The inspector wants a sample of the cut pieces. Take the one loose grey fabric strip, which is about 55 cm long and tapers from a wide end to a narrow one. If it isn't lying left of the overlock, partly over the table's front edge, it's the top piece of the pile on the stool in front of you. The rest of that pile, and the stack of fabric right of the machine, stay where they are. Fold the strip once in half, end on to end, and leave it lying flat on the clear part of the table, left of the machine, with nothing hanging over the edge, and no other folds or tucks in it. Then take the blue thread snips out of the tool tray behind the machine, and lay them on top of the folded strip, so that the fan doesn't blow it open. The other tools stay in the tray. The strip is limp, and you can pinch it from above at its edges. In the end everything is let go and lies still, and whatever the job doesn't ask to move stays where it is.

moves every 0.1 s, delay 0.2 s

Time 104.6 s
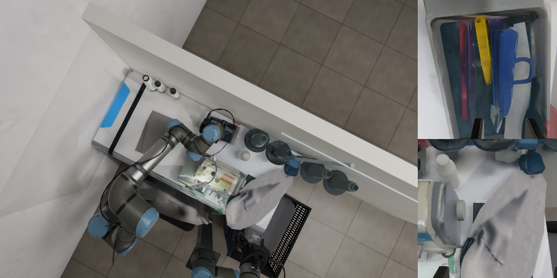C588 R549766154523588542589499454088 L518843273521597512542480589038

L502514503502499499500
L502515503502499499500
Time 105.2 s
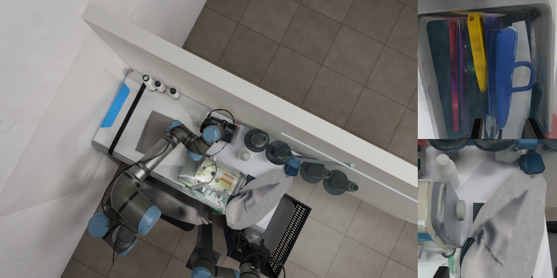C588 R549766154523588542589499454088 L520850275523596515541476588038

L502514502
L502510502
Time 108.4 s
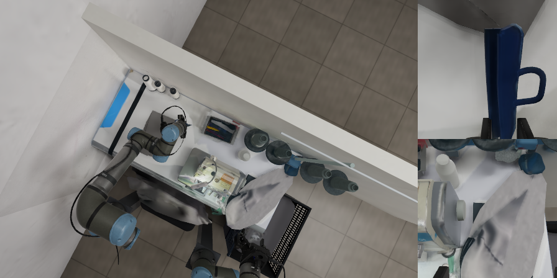C588 R549766154523588542589499454088 L457848283508596526482476595025

L425513477501474499490
L453507484501484500490
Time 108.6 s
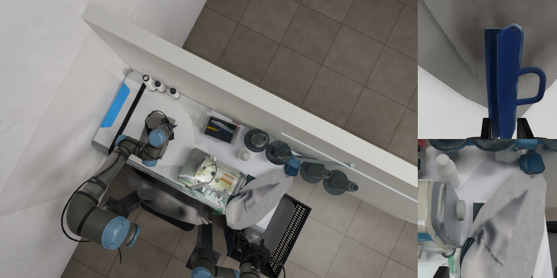C588 R549766154523588542589499454088 L437852279502596527460476588025

L479502493501493500490
L495500499
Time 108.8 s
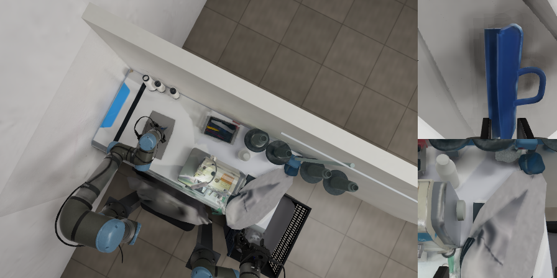C588 R549766154523588542589499454088 L424855275498596528447475581025

hold
hold
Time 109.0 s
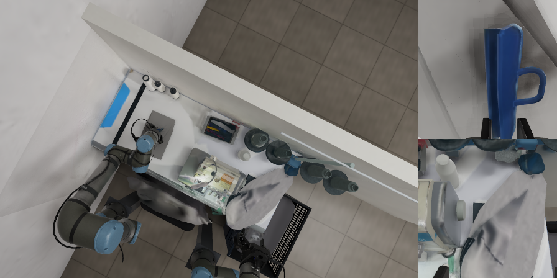C588 R549766154523588542589499454088 L421855274497596528444475579025

hold
L499505499
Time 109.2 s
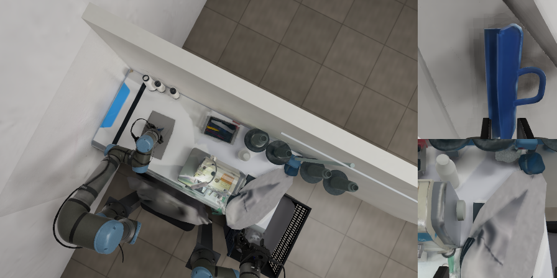C588 R549766154523588542589499454088 L421855274497596528444475579025

L500510499
L500513500
L500513500
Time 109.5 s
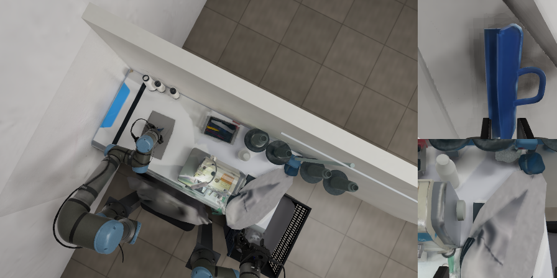C588 R549766154523588542589499454088 L421856274497596529444475579025

L500509499
L500507499
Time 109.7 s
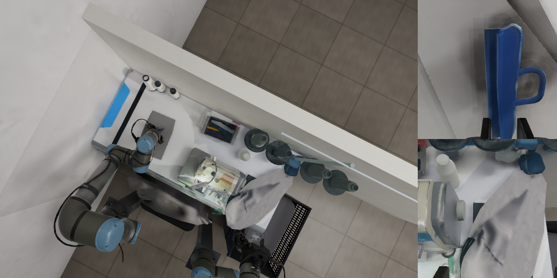C588 R549766154523588542589499454088 L421858274497596529444475579025

L500504499500500500519
L500503500500500500519
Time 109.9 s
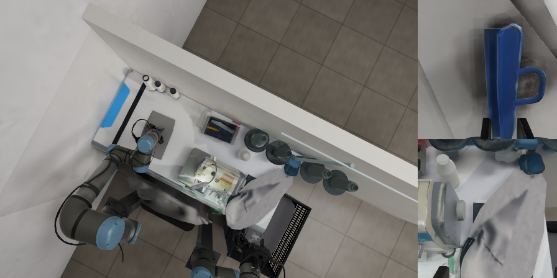C588 R549766154523588542589499454088 L421859274497596529444475579025

L500501499500500500519
L500500500499500500512
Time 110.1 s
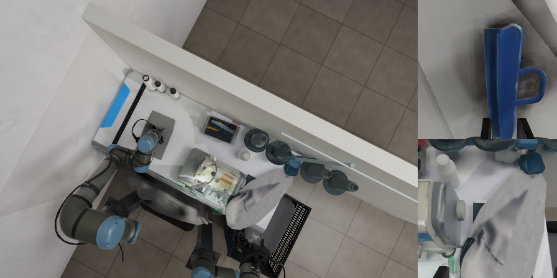C588 R549766154523588542589499454088 L421860274497596529444475579028

L500491497
L501482494
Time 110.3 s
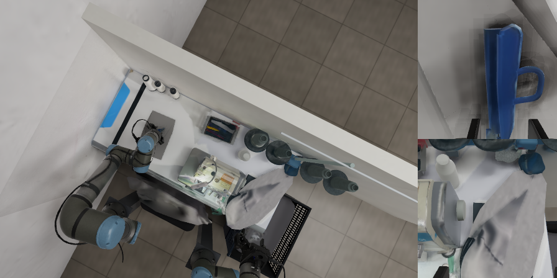C588 R549766154523588542589499454088 L421860274497596529444475579043

L501459496
L501444498
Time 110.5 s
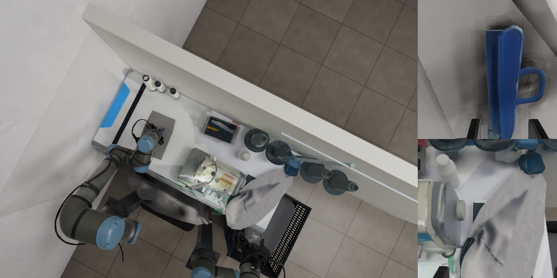C588 R549766154523588542589499454088 L421859273497596528444475579044

L500431501
L500431500
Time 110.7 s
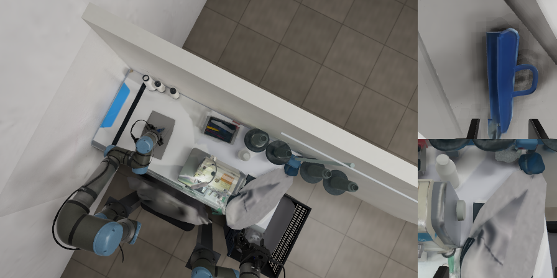C588 R549766154523588542589499454088 L421852272497596528444476579044

L500456501
L500480501
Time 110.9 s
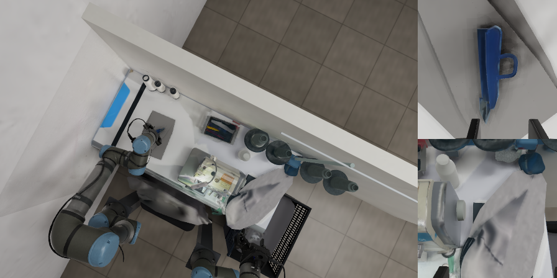C588 R549766154523588542589499454088 L421839272497596528444475579044

hold
hold
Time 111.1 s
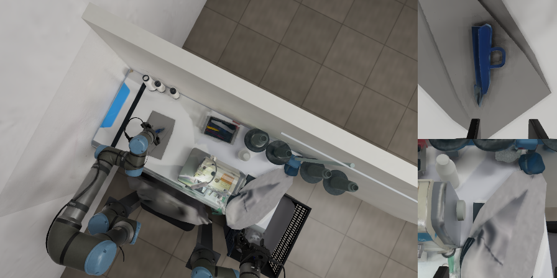C588 R549766154523588542589499454088 L421831272497596528444475579044

hold
hold
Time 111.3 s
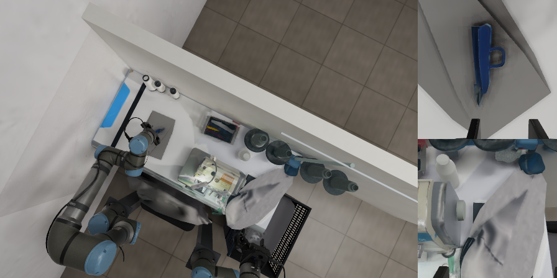C588 R549766154523588542589499454088 L421831273497596528444475579044

hold
hold
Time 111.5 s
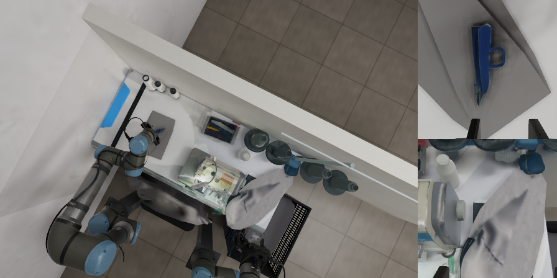C588 R549766154523588542589499454088 L421831273497596528444475579044

hold
hold
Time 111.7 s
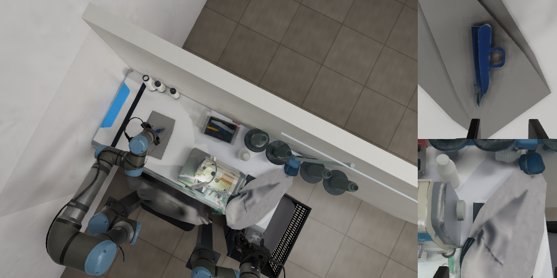C588 R549766154523588542589499454088 L421831273497596528444475579044

hold
hold
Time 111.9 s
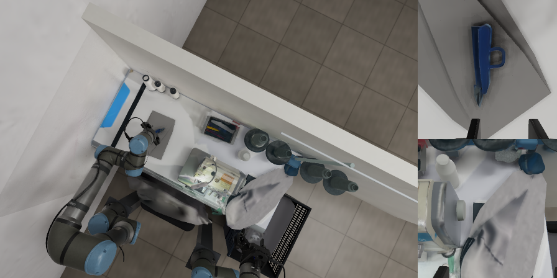C588 R549766154523588542589499454088 L421831273497596528444475579044

hold
hold
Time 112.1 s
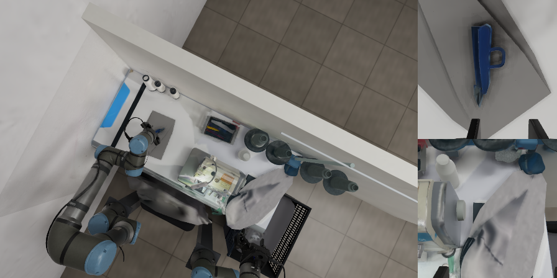C588 R549766154523588542589499454088 L421831273497596528444475579044

done
